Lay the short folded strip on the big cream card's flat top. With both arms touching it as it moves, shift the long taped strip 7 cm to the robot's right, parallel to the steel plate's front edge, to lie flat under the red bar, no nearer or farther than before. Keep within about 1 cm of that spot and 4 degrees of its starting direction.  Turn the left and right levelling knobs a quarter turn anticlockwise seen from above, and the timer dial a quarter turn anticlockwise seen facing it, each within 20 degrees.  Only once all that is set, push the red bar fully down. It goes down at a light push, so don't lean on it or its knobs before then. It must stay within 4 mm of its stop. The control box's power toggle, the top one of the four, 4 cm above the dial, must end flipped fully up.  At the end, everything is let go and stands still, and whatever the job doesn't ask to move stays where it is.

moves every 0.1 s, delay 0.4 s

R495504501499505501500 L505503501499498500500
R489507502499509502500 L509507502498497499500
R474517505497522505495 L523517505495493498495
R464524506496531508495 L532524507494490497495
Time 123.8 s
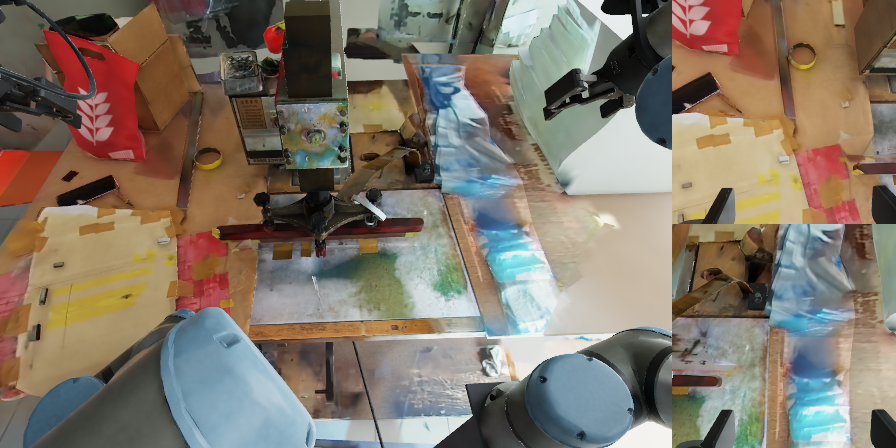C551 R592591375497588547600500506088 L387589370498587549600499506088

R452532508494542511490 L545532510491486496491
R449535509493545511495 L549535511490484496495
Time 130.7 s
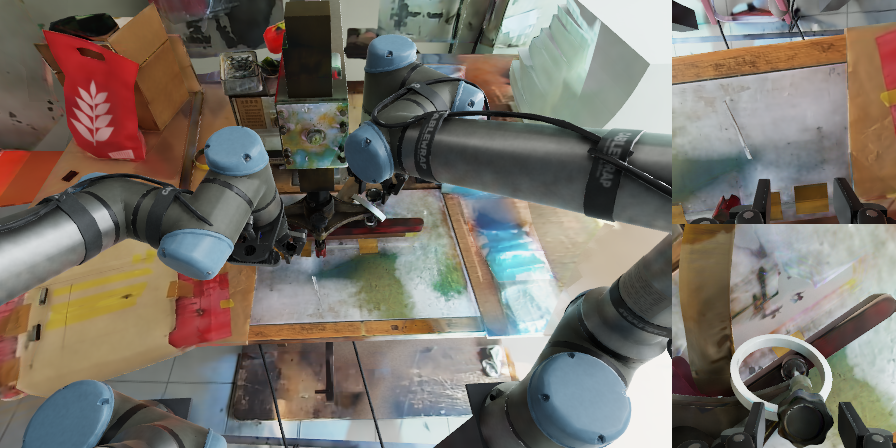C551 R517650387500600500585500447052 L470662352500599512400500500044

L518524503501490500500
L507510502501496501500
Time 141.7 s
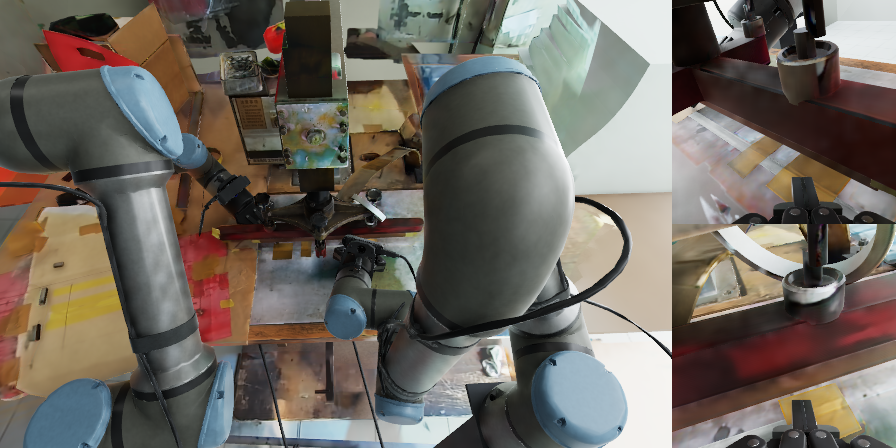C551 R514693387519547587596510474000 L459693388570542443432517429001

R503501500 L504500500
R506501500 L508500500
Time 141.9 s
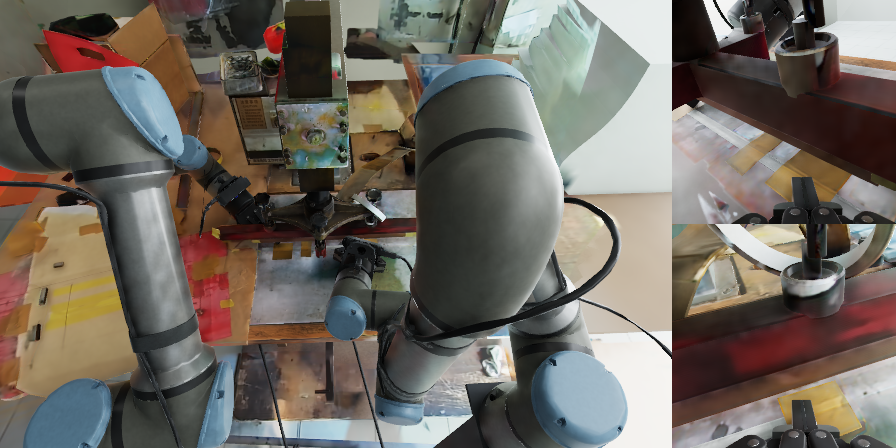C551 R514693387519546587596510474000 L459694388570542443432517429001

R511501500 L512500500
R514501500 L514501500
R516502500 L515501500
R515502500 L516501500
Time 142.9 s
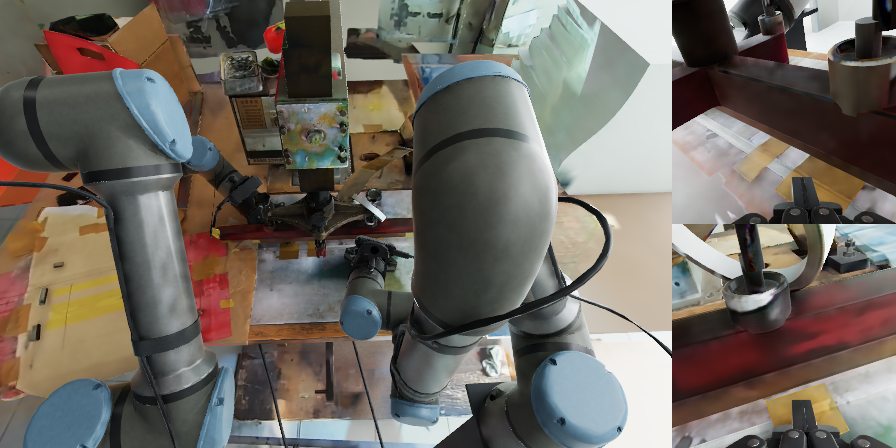C551 R522693387518546587596510474000 L467694388570542443432517429001

R511502500 L510501500
R510502499 L508501500
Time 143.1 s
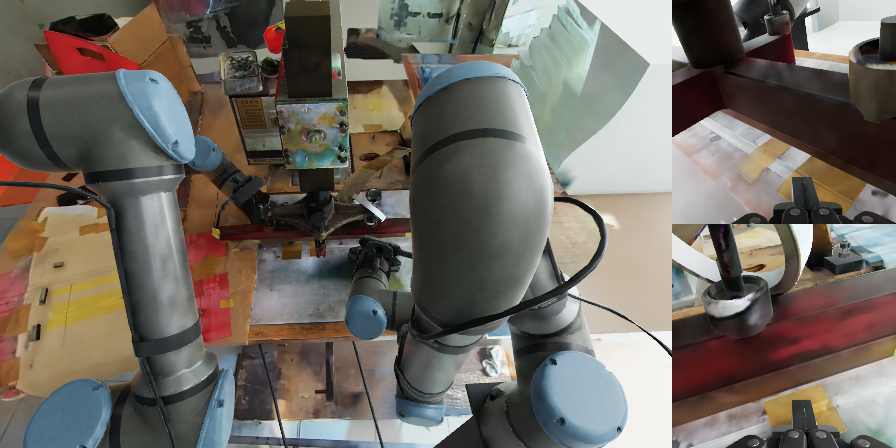C551 R523693387518546587596510474000 L468694388570542443432517429001

R509502499 L509501500
R508501499 L508500500
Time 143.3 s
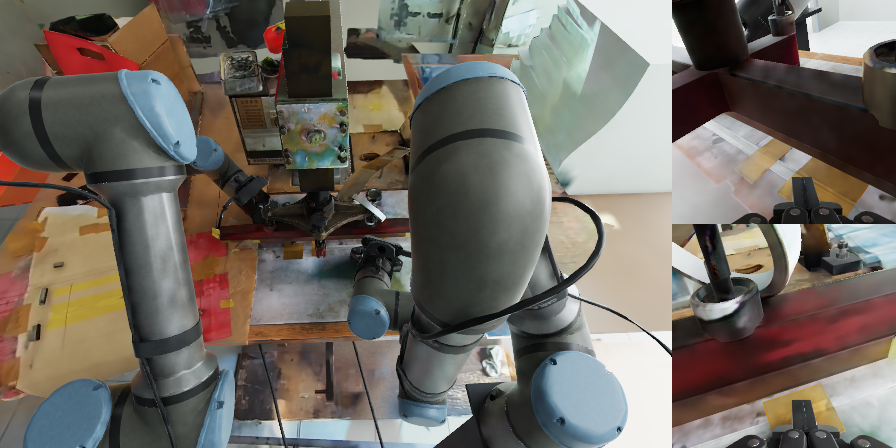C551 R525693387518546587596510474000 L470694388570542443432517429001

R505502500 L506500500
R505502500 L505500500
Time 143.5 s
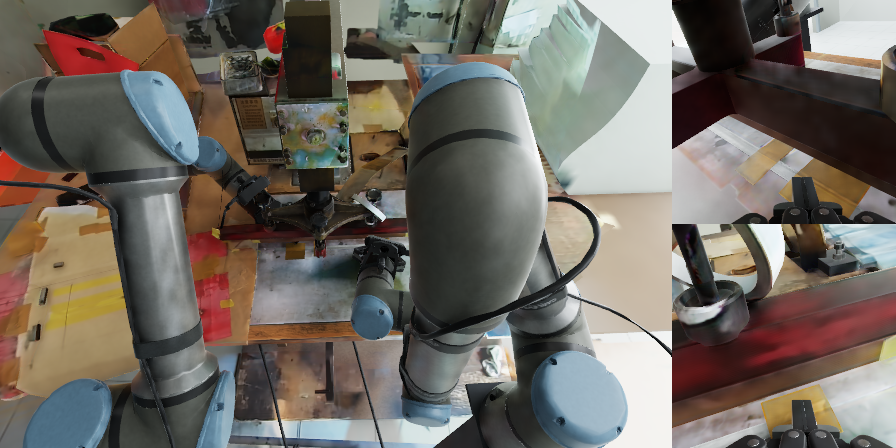C551 R526693387518546587596510474000 L471694388570542443432517429001

R505502500 L505501500
R506501500 L506501500
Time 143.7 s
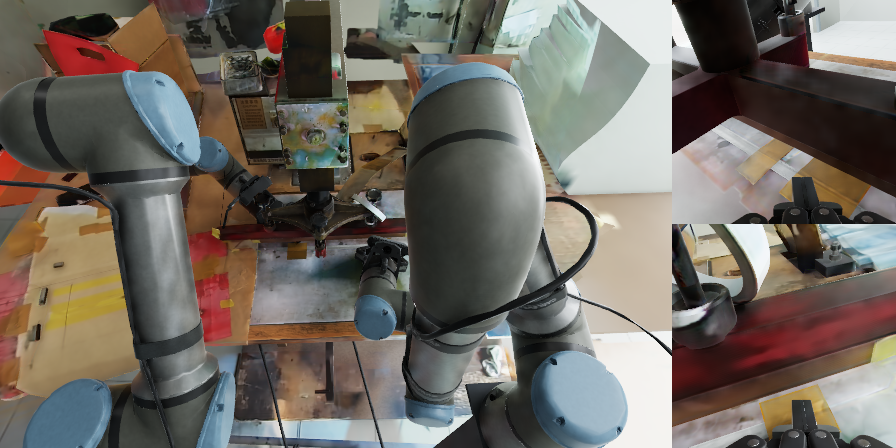C551 R528693387518546587596510474000 L473694389570542443432517429001

R506501500 L505501500
R505502500 L505501500
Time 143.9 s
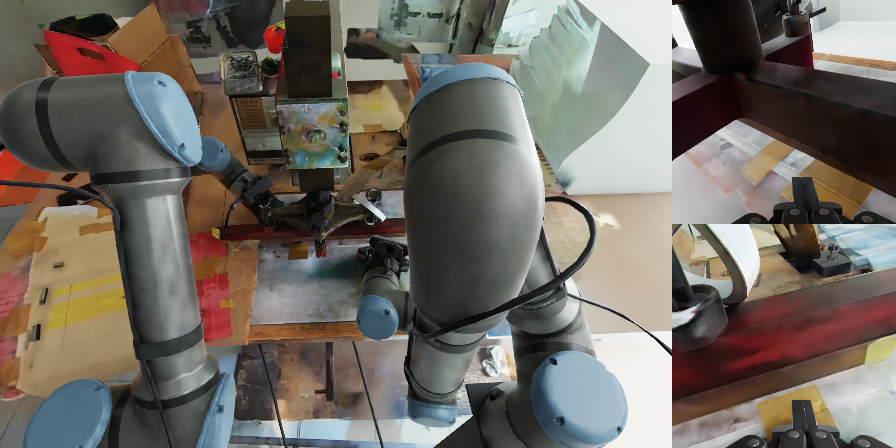C551 R528693387518546587596510474000 L473694389570542443432517429001

R504502499 L505501500
R504502500 L505501500
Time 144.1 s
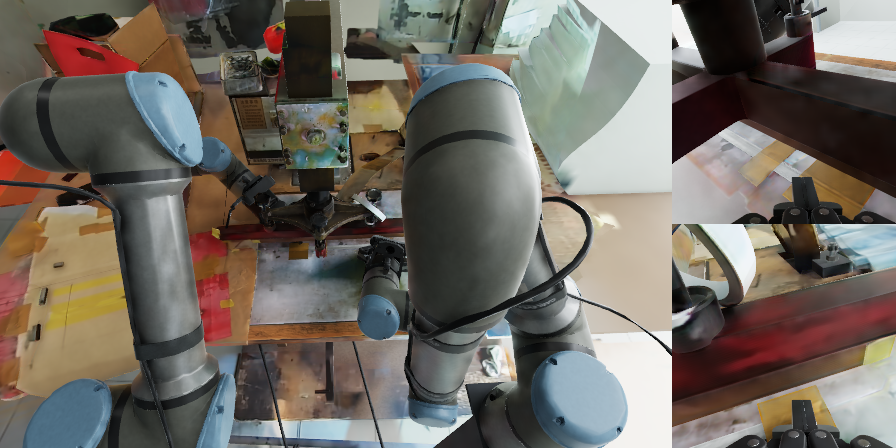C551 R529693387518546587596511474000 L474694389570542443432517429001

R504502499 L504500500
R504502500 L504500500
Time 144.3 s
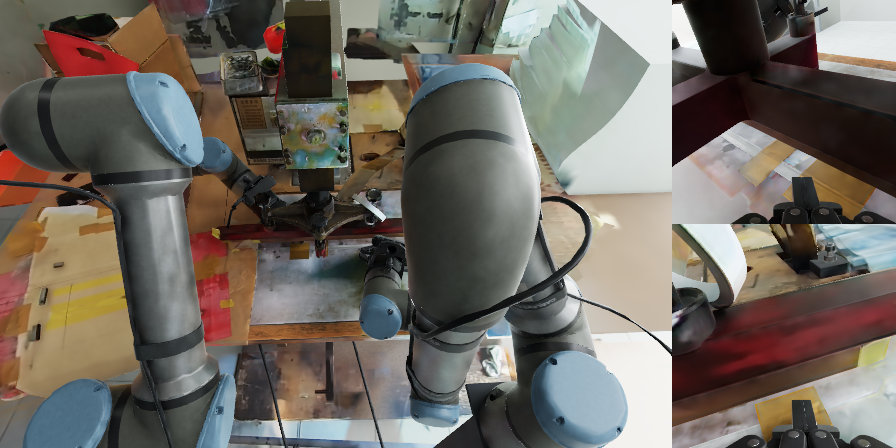C551 R530693387518546587596510474000 L475694389570542443432517429001

R505502499 L504500500
R504502500 L504500500
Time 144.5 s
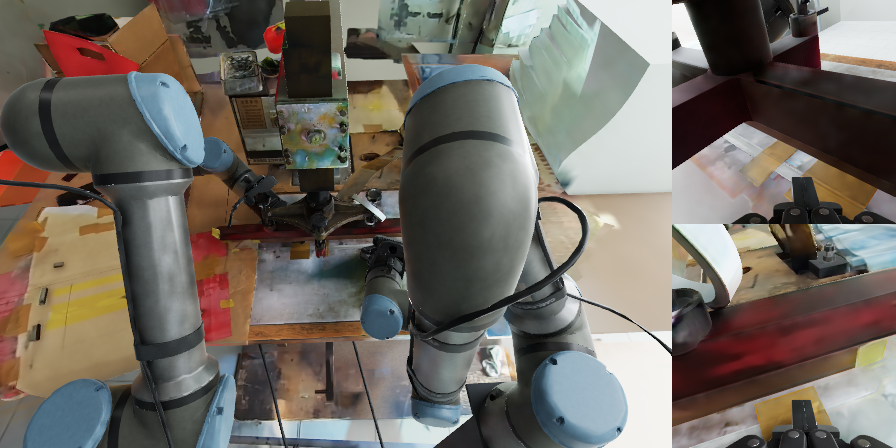C551 R530693387518546587596510474000 L475694389570542443432517429001

R504501499 L504501500
R504501500 L504501500
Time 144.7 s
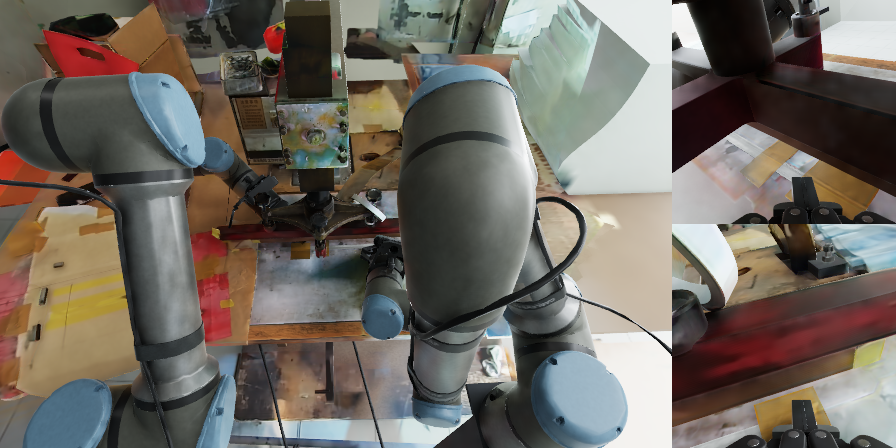C551 R531693387518546587596510474000 L476694389570542443432517429001

R505501499 L504501500
R504502500 L504501500
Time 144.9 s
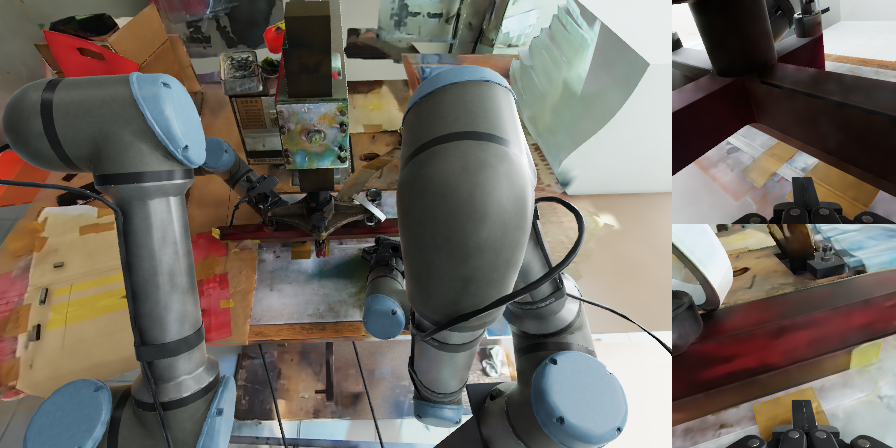C551 R531693387518546587596510474000 L476694389570542443432517429001

R504502500 L504501500
R503502500 L504500500
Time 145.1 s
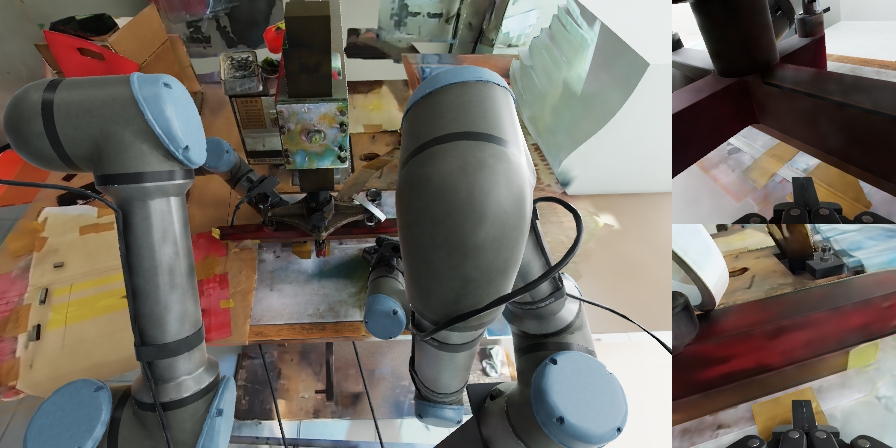C551 R532693387518546587596510474000 L477694389570542443432517429001

R503502499 L503501500
R502502499 L502500499
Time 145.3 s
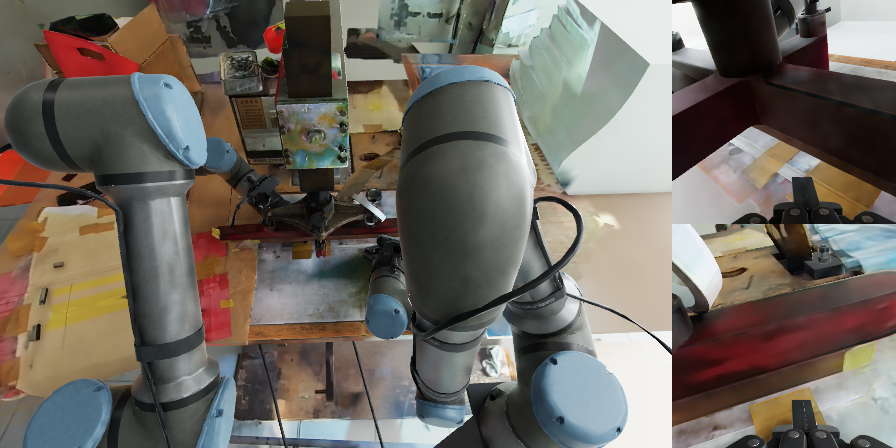C551 R532693387519546587596510474000 L477694389570542443432517429001

R501502499
hold
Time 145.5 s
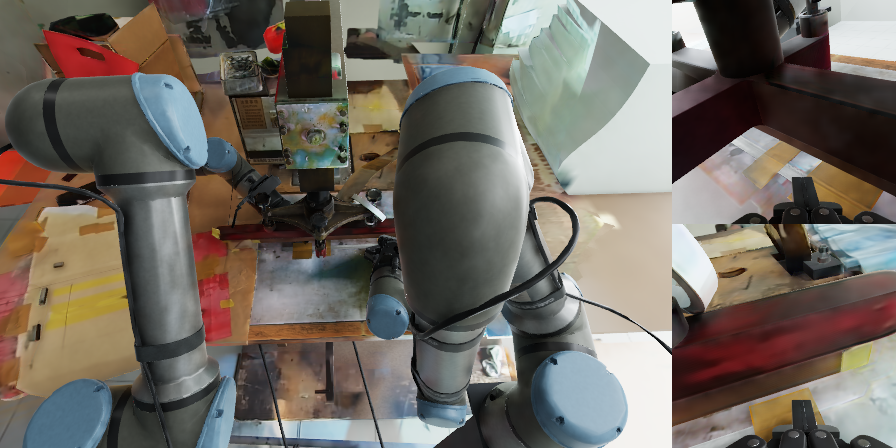C551 R533693387518546587596510474000 L477694389570542443432517429001

R500500500 L500500500
hold
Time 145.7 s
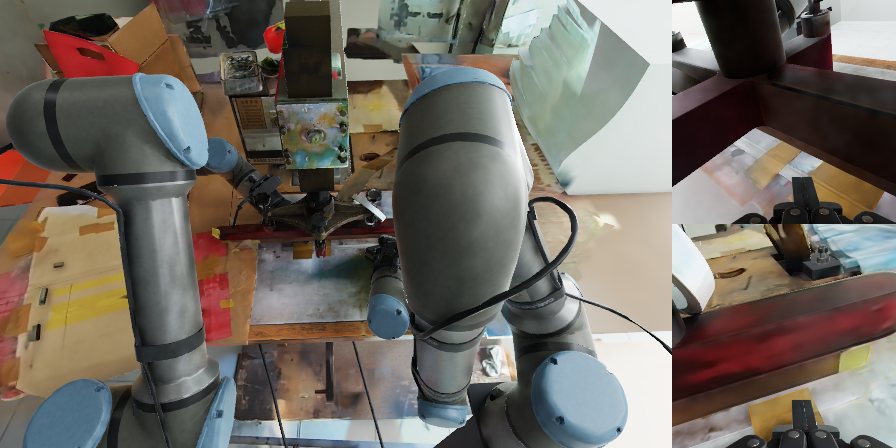C551 R533693387518546587596510474000 L478694389570542443432517429001

R499499500 L500499500
hold
hold
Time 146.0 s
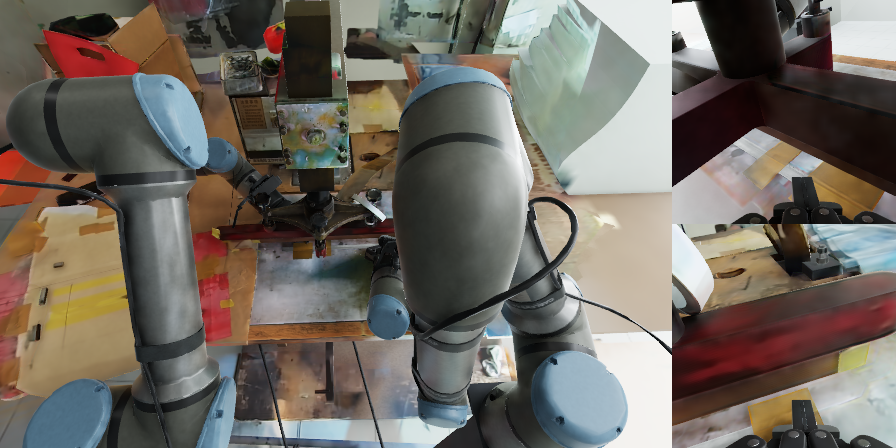C551 R533693387519546587596510474000 L478694389570542443432517429001

hold
hold
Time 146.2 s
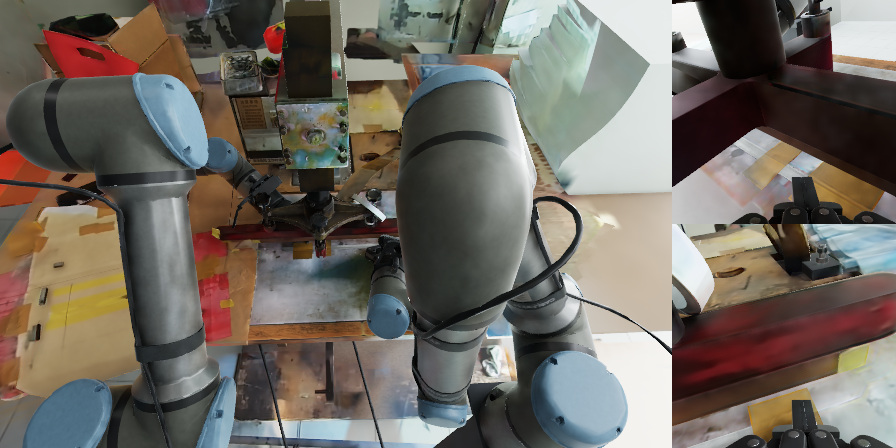C551 R533693387519546587596510474000 L478694389570542443432517429001

hold
R500502500
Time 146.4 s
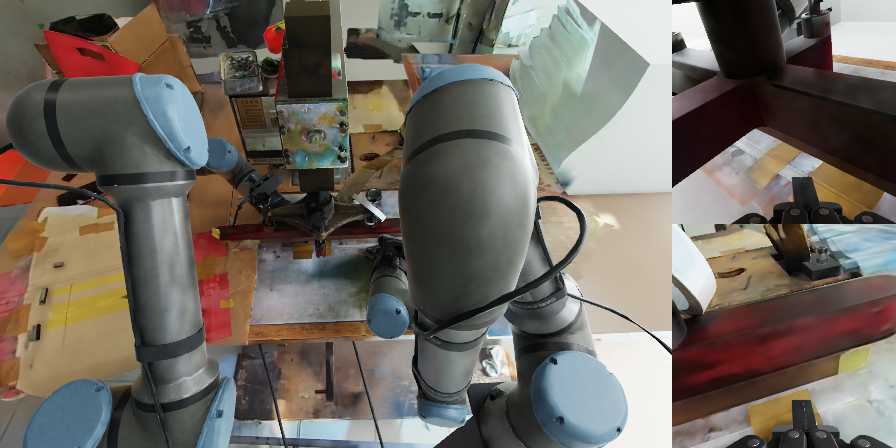C551 R533693387519546587596510474000 L478694389570542443432517429001

R500503500 L500500500
R504502500 L503500500
R507501499 L507500501500499500500
R512501498 L511500501
R514502497 L513500502500497500500
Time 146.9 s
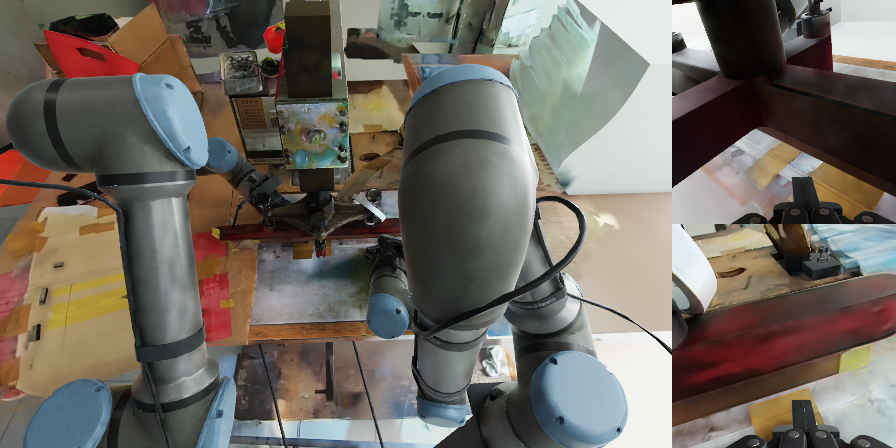C551 R533693387519546587596510474000 L478694389570542443432517429001

R514501497 L513500501
R513501497 L512500501
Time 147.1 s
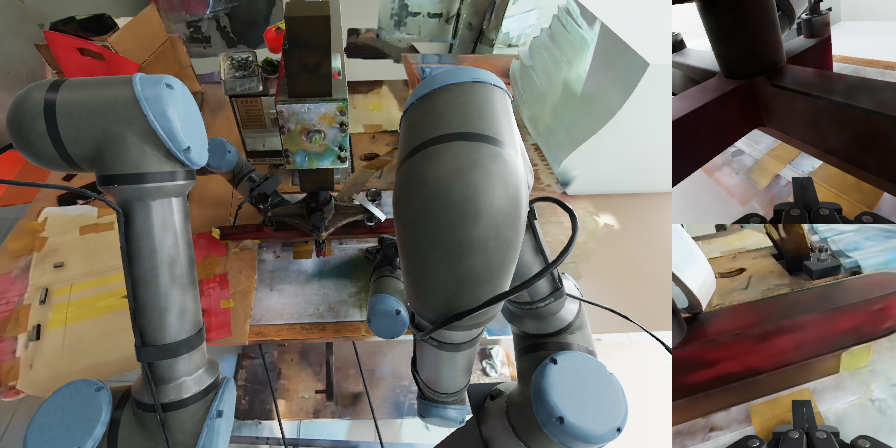C551 R533693387518546587596510474000 L478694389570542443432517429001

R508501498 L508500500
R504502499 L504501500
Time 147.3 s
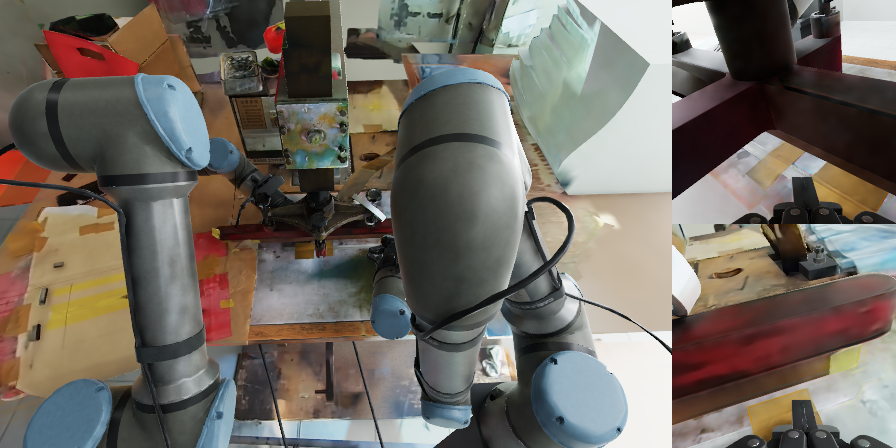C551 R535693387518546587596510474000 L480694389571542443432517428001

hold
hold
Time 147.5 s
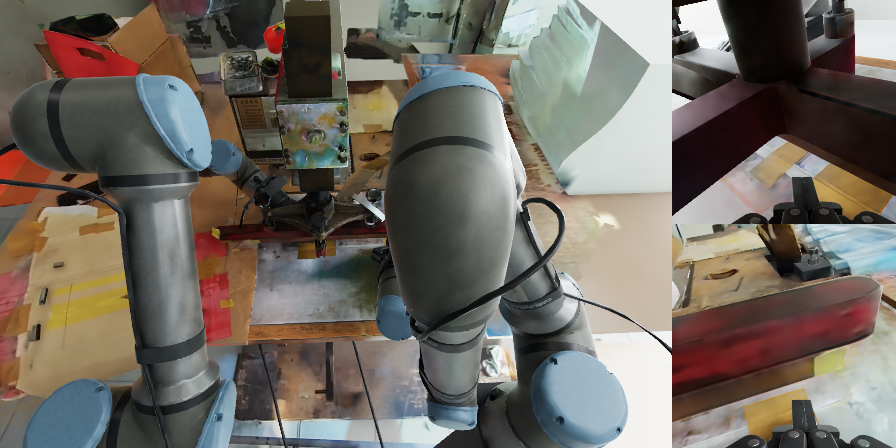C551 R538693386518546587596510474000 L483693390572542445434517427001

hold
hold
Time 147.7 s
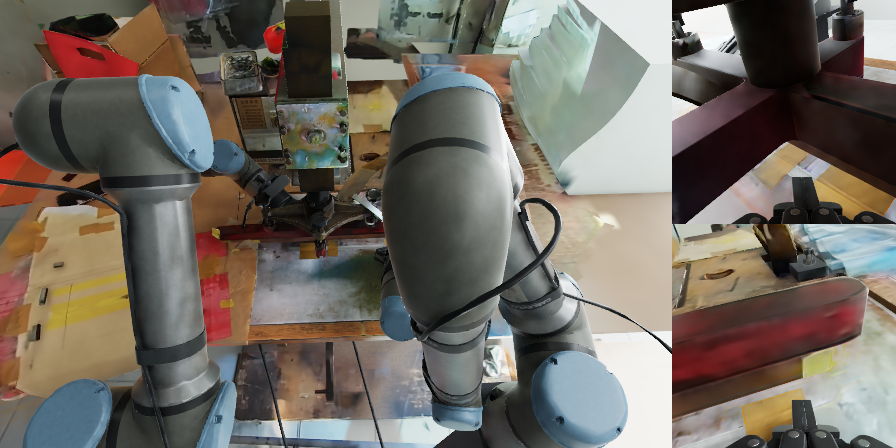C551 R539693386519546587596510474000 L484693390572542445434517427001

hold
R501499499 L500499500
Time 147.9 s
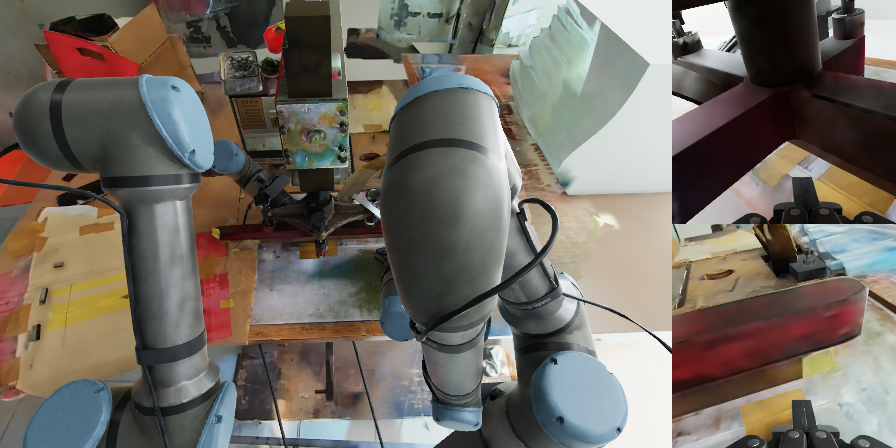C551 R539693386518546587596510474000 L484694390572542445434517427001

R501497499 L500497500
R500496497498500501500 L495496503501498501500
R500495496495501501500 L489495508502497502500
R499494491490502502500 L474491518505495505500
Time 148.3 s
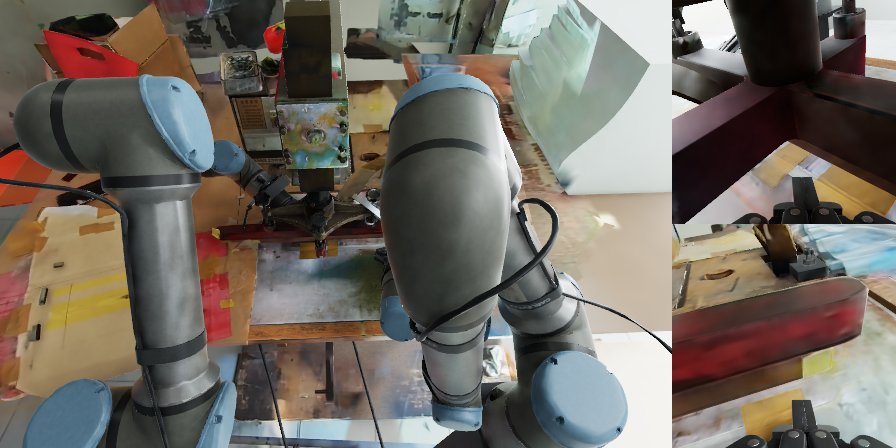C551 R539693386519546587596510474000 L484694390572542445434517427001

R499492488486502502500 L463488526507494507500
R499488486483500503500 L452478533513491507514
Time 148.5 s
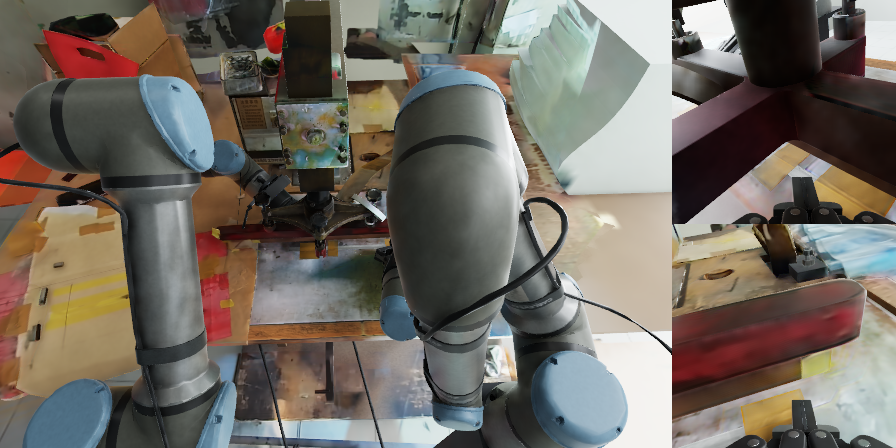C551 R539693386519547586596510474000 L484693390572542445434517427001

R500485486481498503500 L450472535517490506505
R502479489482493501500 L453463533522491504513
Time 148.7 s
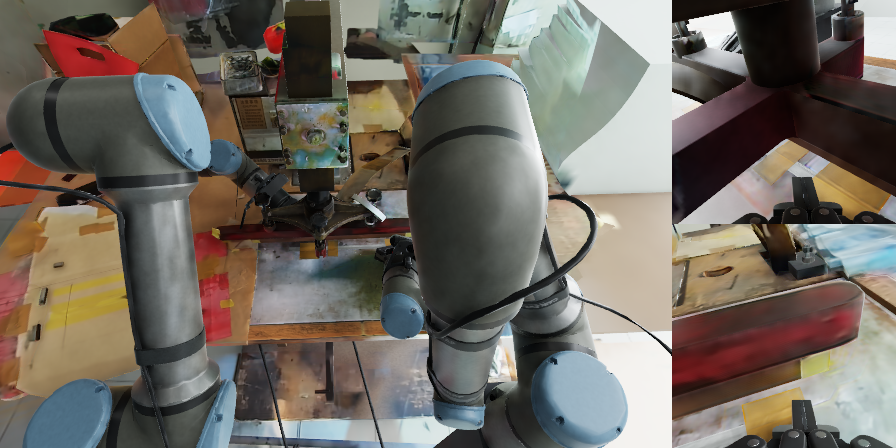C551 R539692385519551584596509472000 L481692392572545447435517426001

R503476492484488500500 L458460530523492503500
R505475497489483499500 L463457528526493501515
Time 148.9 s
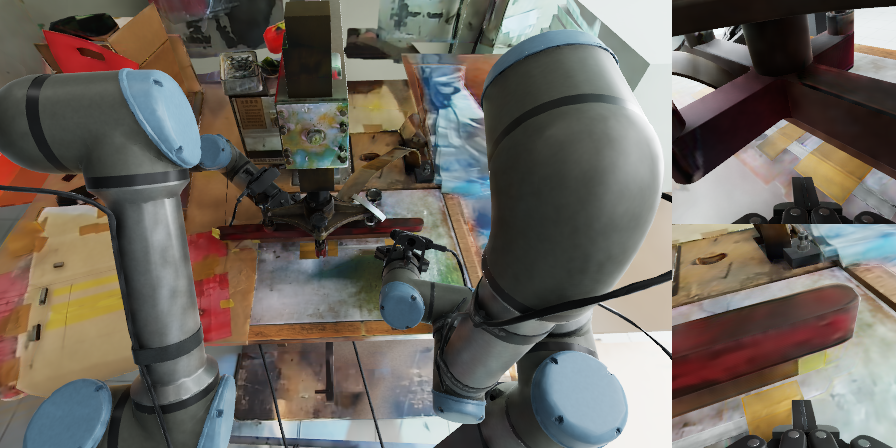C551 R538691383519558579595508471000 L475690396572550452437518424001

R505476500492483499500 L466456528527493500509
R506474502493480499500 L475452531534495499516
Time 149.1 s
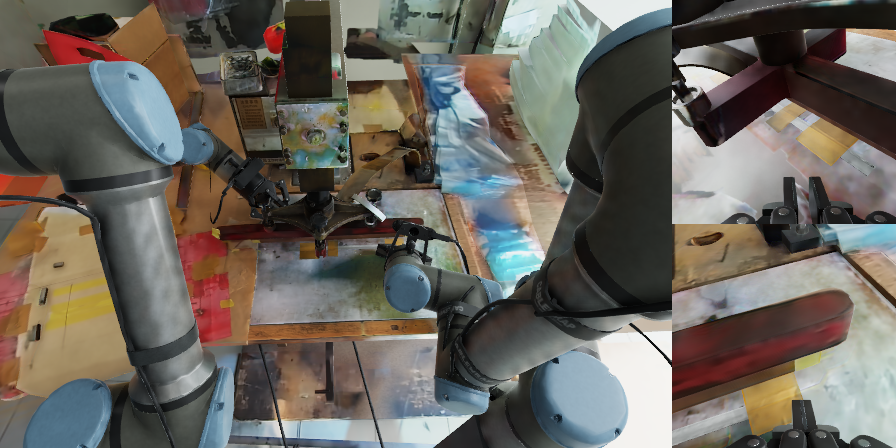C551 R539687380516570570596506473000 L464684404573559466443527423008

R507471502492478498500 L482448534539496499508
R507472503492478499500 L493453531538498499510
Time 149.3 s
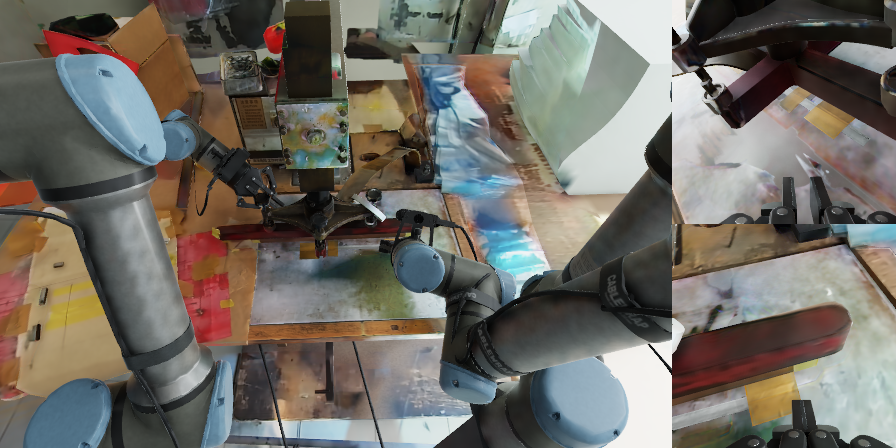C551 R539683379511574567598504479000 L458678407574563475445535424014

R506475504493480498500 L499462525532499500500
R505483512495485499500 L506464524532500500507
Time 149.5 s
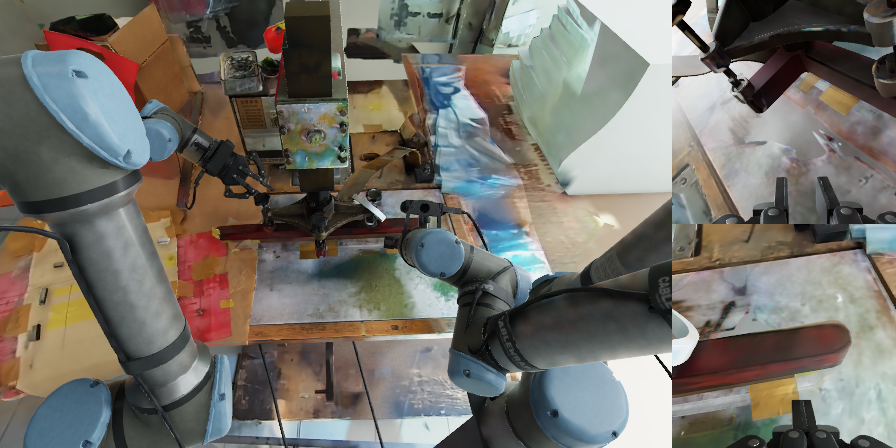C551 R540678379503578563600502493000 L452668414574566494448551431023

R504488518496487499500 L509460526537500500500
R502499524498493500500 L510457527539501499508
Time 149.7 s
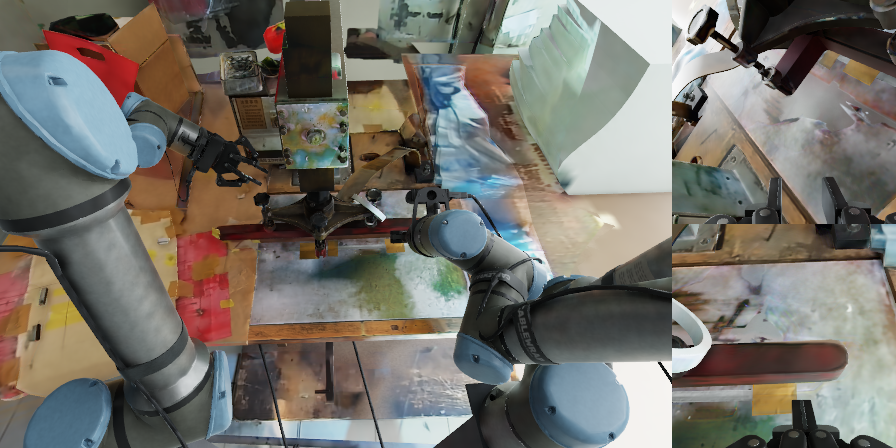C551 R542673379494581558600501508000 L450659420575565512450568446030

R500504526499496500500 L510459526538501499500
R499507521 L507470520527501500505
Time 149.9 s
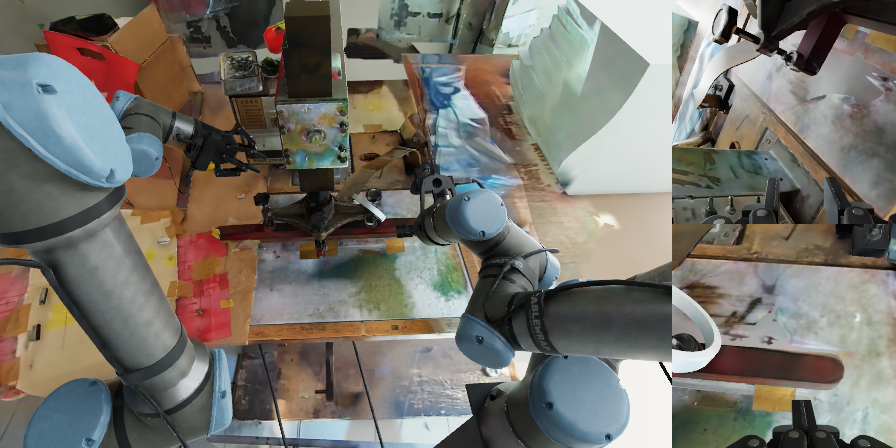C551 R542669381489583554598501519000 L451653424574562524449576460033

R500505515 L505480513518500500500
R500502506 L502492505507500500500
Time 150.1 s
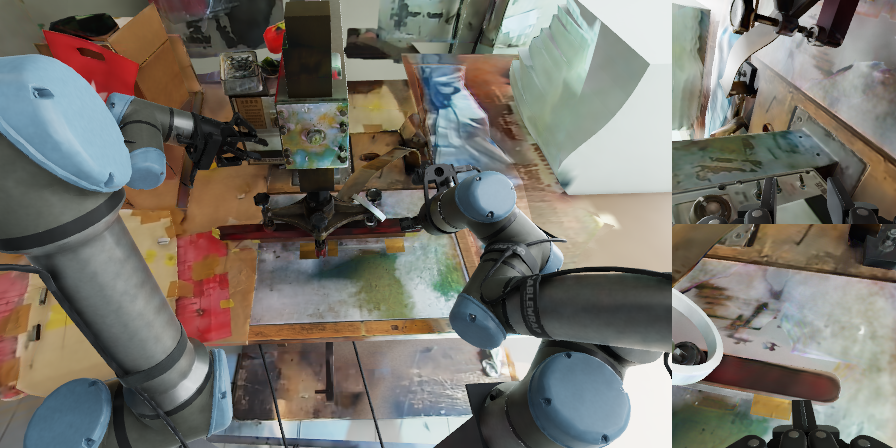C551 R543668385486584552597501525000 L452645429575554539449584481037

R500501503 L501496502504500500500
hold
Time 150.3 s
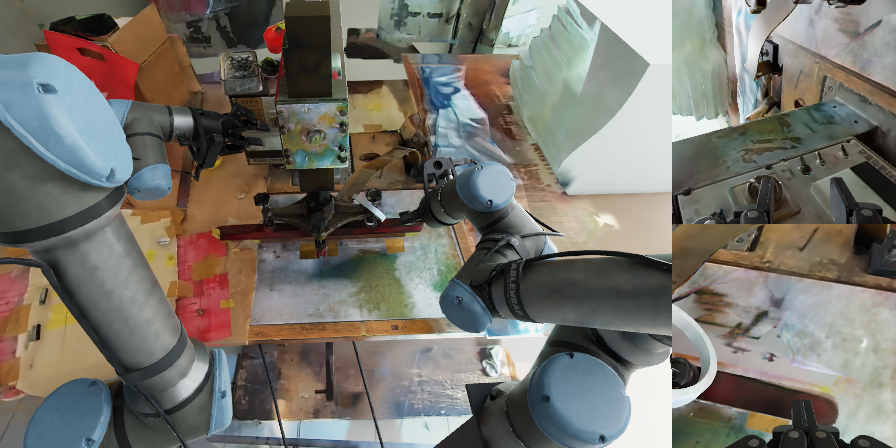C551 R543669390485584552597501525000 L454639434575544549450586499041

hold
hold
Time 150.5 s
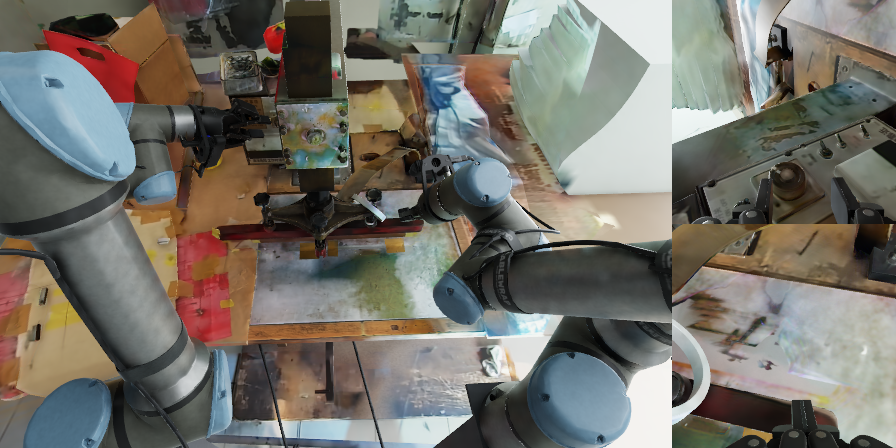C551 R543670391485584552597501525000 L454637435575541552449586504042

hold
L505501503
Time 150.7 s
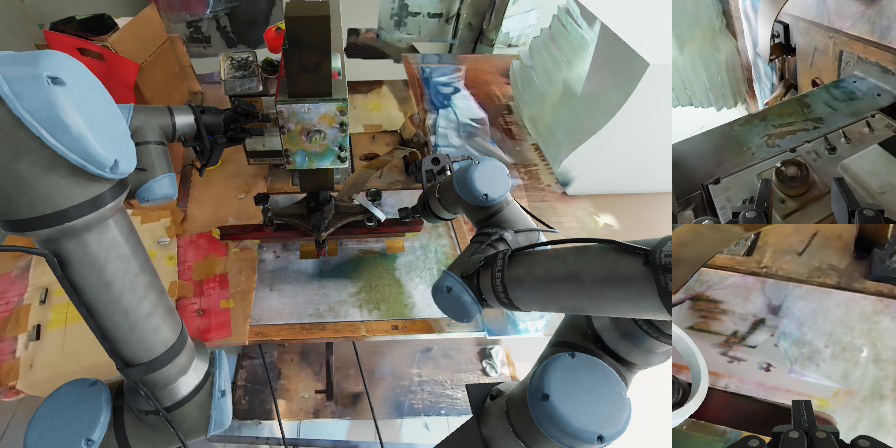C551 R543670391485584552597501525000 L455637435575541552449586505042

L510502506
L512503507
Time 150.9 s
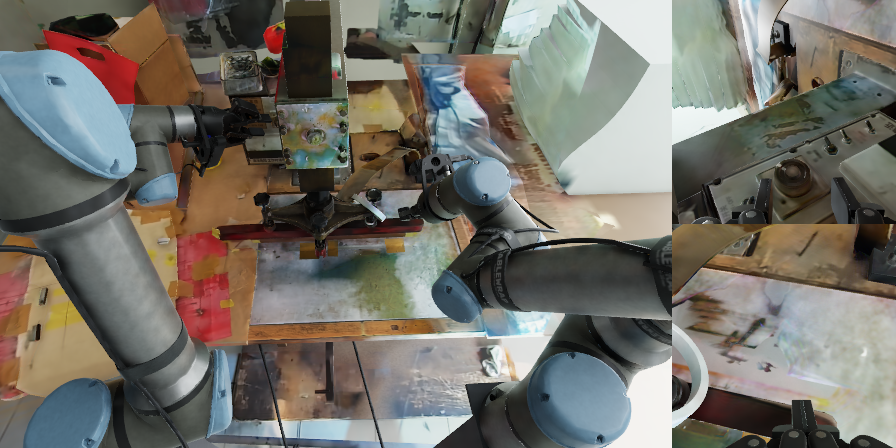C551 R543670391485584552597501525000 L455637435575541552449586505042

L512503507
L512504507
L513504508
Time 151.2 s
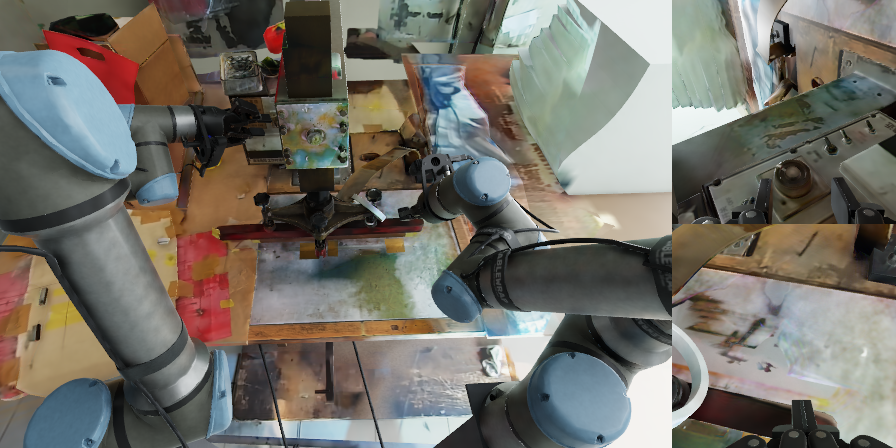C551 R543670391485584552597501525000 L455637436575541552449586505042

L512504508
L511503508
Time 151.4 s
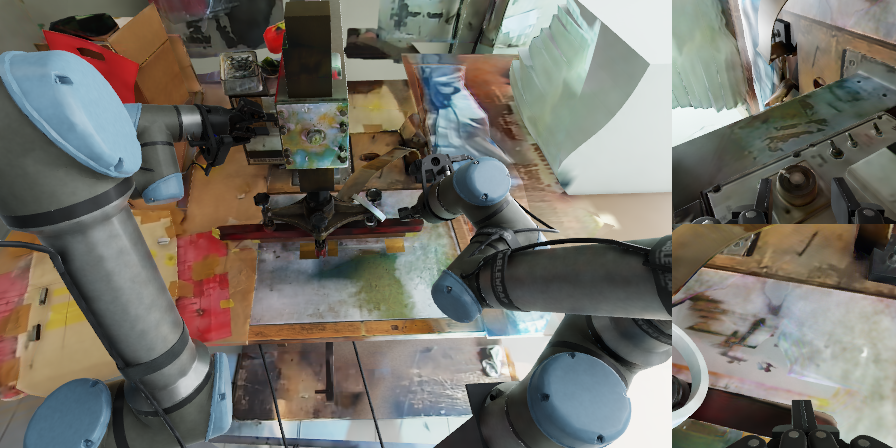C551 R543670391485584552597501525000 L458638437575541552449586505042

L508501505
L504498502
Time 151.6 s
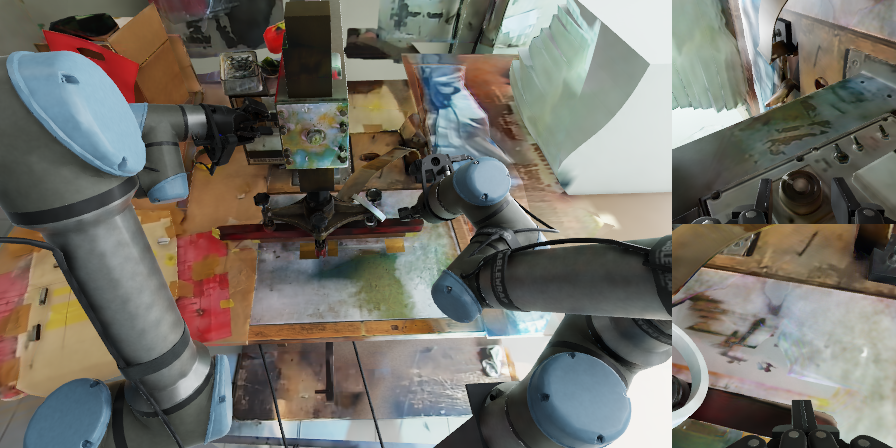C551 R543670391485584552597501525000 L461638438575541552449586505042

L502497501
L501498501
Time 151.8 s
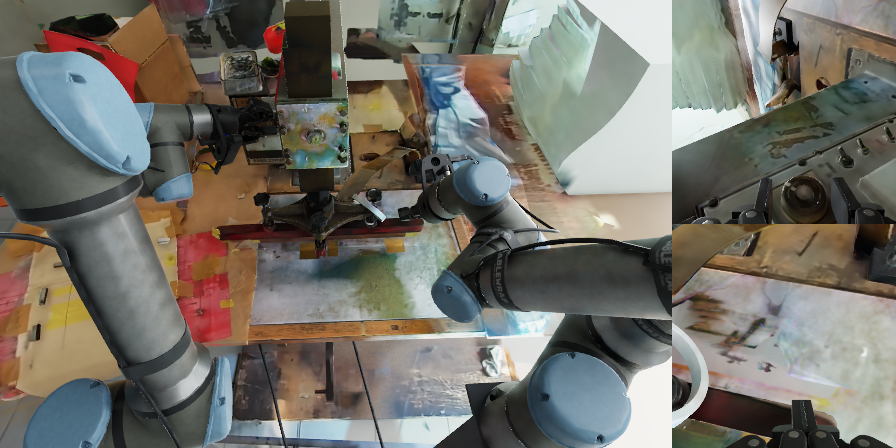C551 R543670391485584552597501525000 L463639440575541552449586505042

L503499501
L504500500
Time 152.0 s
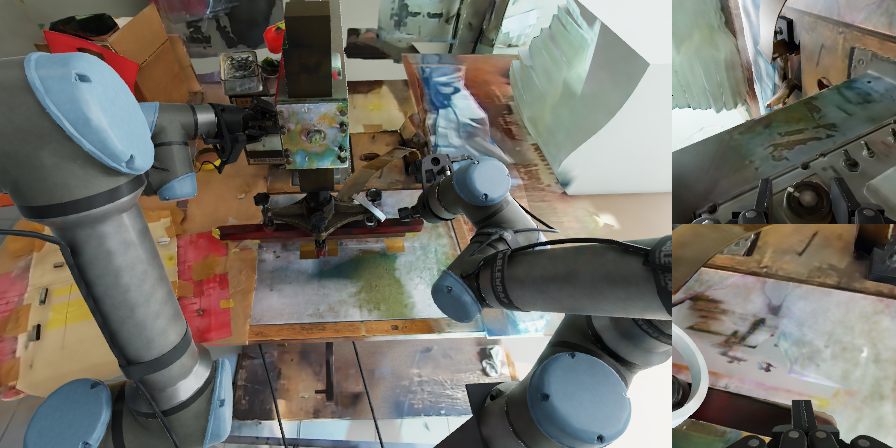C551 R543670391485584552597501525000 L464639440575541552449586505042

L505501501
L505501501
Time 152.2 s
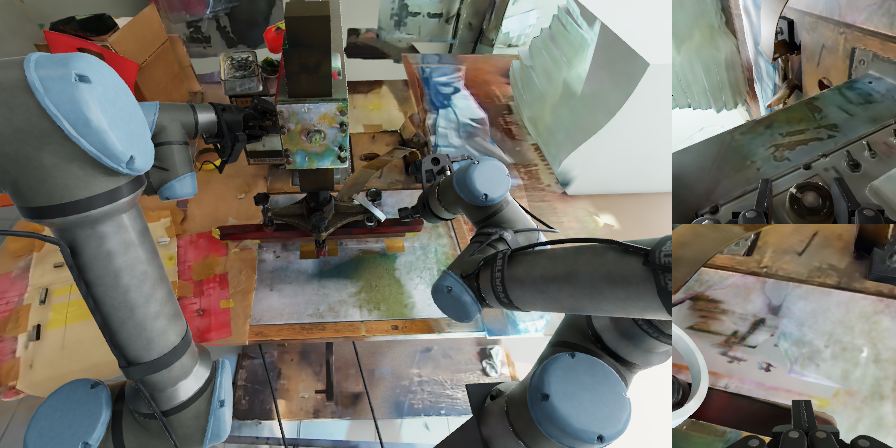C551 R543670391485584552597501525000 L464639440575542552449586504042

L506501501
L505501500
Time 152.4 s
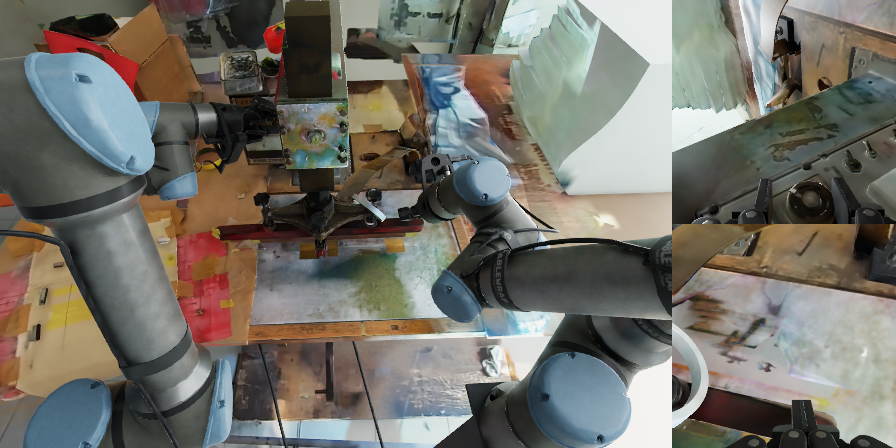C551 R543670391485584552597501525000 L464639440575542552449586504042

L505501501
L505501501
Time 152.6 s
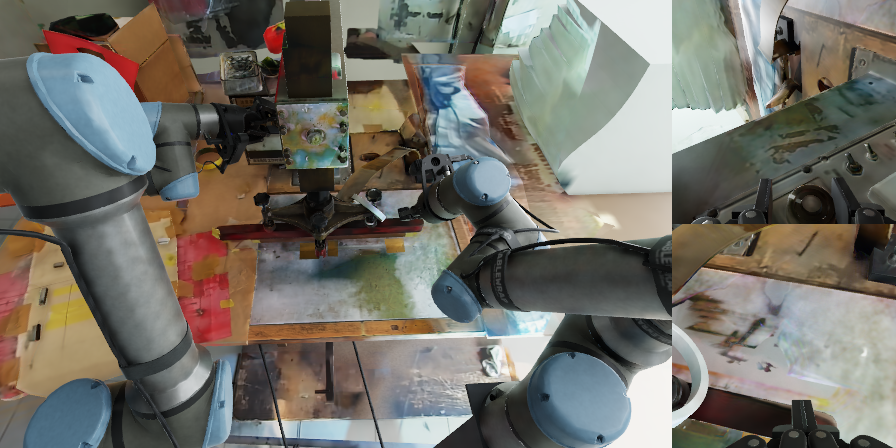C551 R543670391485584552597501525000 L465640440575542552449586504042

L505501501
L505501500
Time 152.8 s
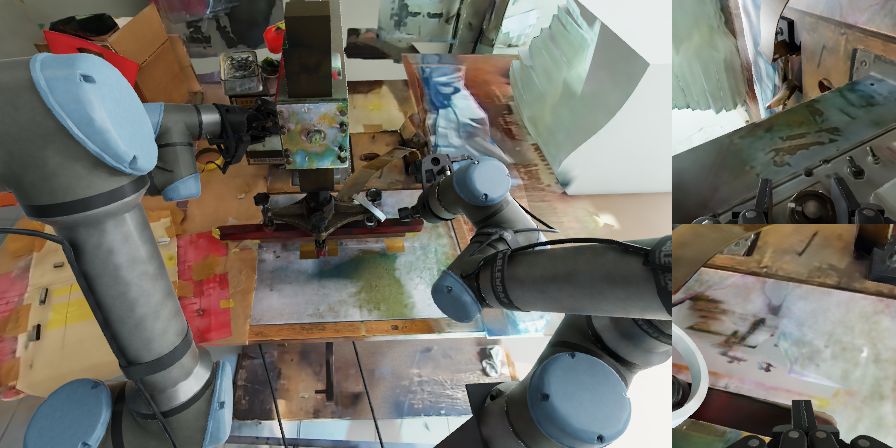C551 R543670391485584552597501525000 L466640441575542552449586504042

L501503500
L498505501
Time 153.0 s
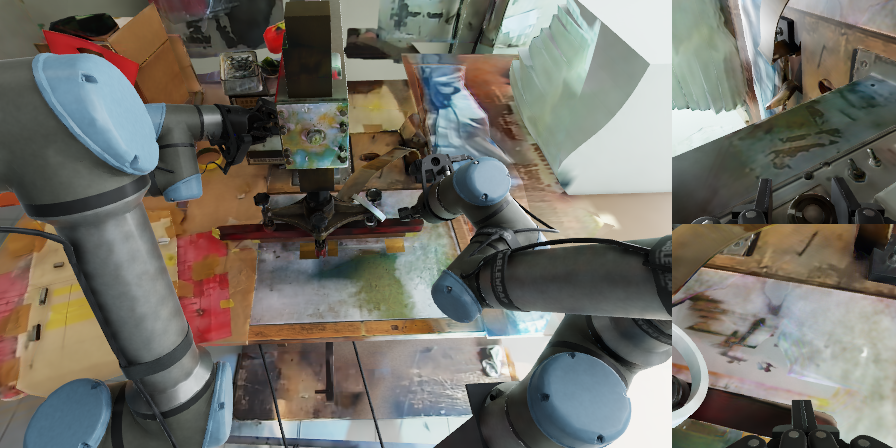C551 R543670391485584552597501525000 L467640441575542552449586504042

L495508501
L494509501
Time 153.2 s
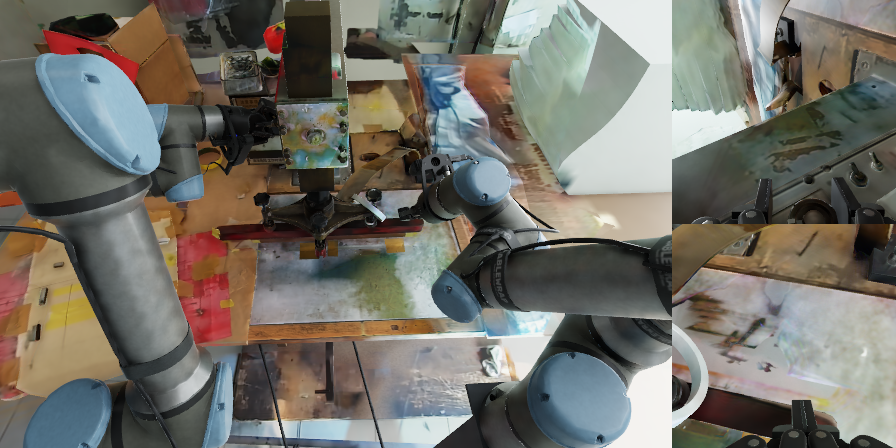C551 R543670391485584552597501525000 L467641441575542552449586504042

L496506500
L497503500
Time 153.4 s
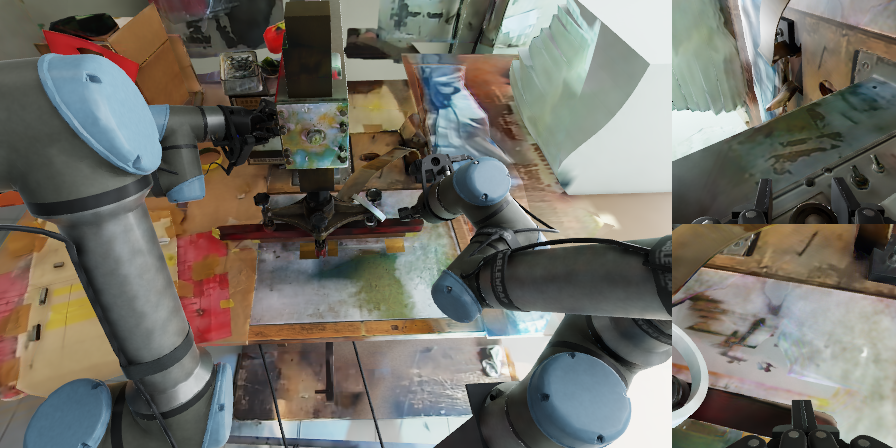C551 R543670391485584552597501525000 L467641441575541552449586505042

hold
L496500500
